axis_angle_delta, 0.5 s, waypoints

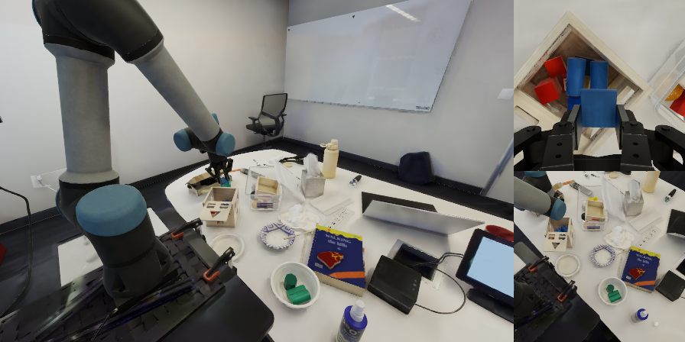R 431 217 221, 13 -2 -99, 98 -14 13, 27. Camera -24 -466 663, 63 63 -45, 70 -71 -2

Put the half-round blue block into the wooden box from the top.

position: -0.1 -0.2 -6.7; rotation: 0.49 0.58 -0.65 0.2; gripper: 0.0
